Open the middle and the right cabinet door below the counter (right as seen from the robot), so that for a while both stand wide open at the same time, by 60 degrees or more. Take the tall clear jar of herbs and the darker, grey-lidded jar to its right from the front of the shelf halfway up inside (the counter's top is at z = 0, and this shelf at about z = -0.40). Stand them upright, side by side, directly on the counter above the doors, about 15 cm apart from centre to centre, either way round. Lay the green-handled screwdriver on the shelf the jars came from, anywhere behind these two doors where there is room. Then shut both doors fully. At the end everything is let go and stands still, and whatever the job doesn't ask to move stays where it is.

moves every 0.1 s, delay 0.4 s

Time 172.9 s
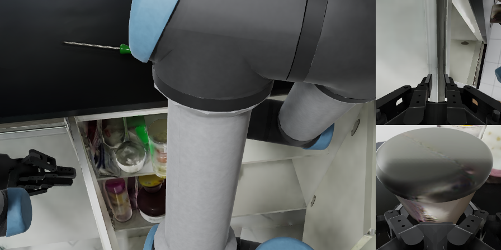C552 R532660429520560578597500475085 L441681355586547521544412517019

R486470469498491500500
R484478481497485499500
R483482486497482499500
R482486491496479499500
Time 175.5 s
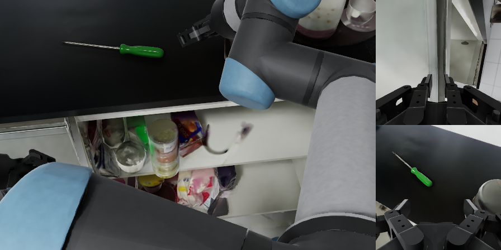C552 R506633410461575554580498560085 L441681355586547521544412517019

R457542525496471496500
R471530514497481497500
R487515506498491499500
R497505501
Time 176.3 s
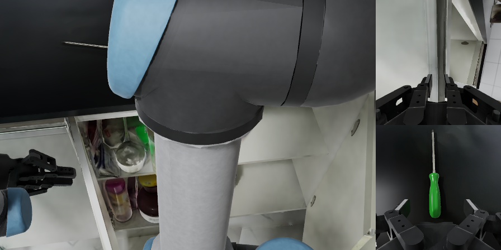C552 R481654432448585511521500598085 L441681355586547521544412517019

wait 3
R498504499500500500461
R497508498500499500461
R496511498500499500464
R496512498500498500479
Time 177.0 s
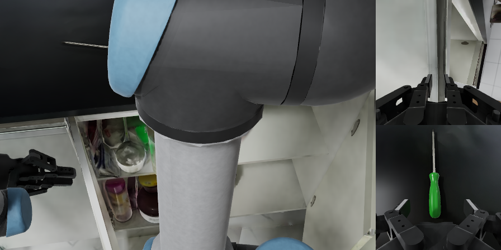C552 R481655432448585511521500598085 L441681355586547521544412517019

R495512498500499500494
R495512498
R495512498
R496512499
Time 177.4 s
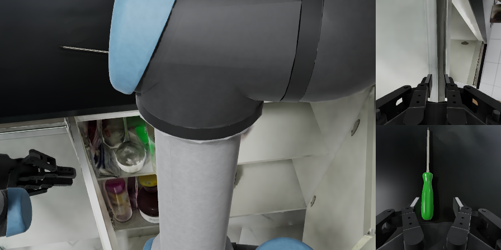C552 R480657431448585510520500598049 L441681355586547521544412517019

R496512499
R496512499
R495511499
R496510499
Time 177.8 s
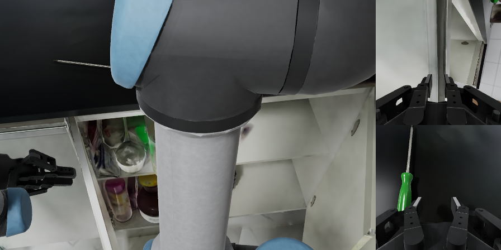C552 R478661431448585510519500598046 L441681355586547521544412517019

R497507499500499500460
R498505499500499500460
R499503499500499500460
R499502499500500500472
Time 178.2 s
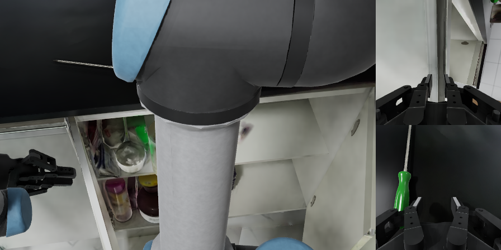C552 R477665431448585510519500598046 L441681355586547521544412517019

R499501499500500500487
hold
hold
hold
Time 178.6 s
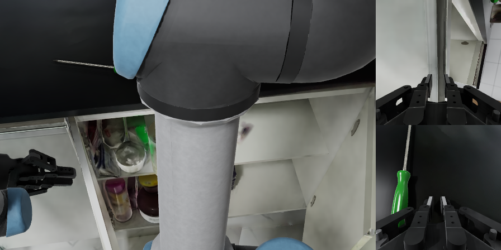C552 R477666431448585510518500598008 L441681355586547521544412517019

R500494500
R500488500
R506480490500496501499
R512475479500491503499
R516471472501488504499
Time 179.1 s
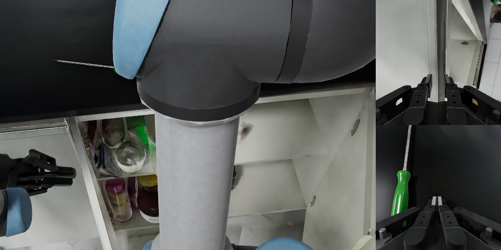C552 R476667431448585510518500598001 L441681355586547521544412517019

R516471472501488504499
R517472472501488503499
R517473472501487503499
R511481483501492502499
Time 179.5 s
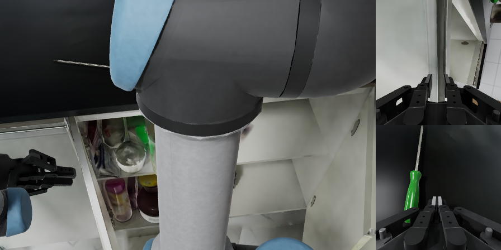C552 R479660426446584505511501599001 L441681355586547521544412517019

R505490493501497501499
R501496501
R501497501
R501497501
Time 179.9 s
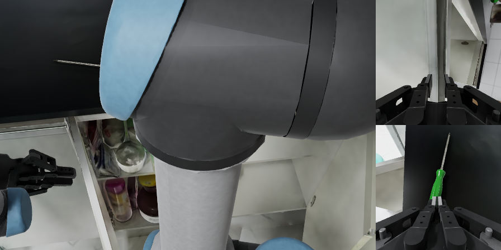C552 R484652417442582498497501600001 L441681355586547521544412517019

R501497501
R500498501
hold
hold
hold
